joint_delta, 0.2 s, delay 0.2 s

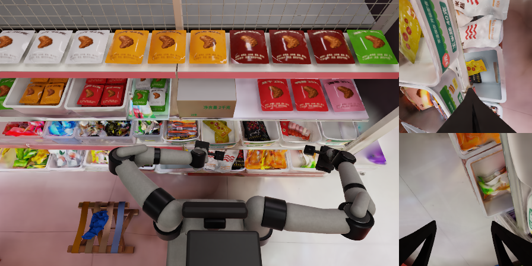R joints -76 94 -86 -90 11 5 -56, 301 -535 540, 11 -4 -99, 91 -39 12, 69. L joints -79 43 -88 -135 19 70 -20, 350 45 538, 41 -4 -91, -90 18 -41, 0. Camera -106 33 1592, 47 2 -88, 2 -100 -1

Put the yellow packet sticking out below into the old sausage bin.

R500500500500500500500501 L560606398554500409563500
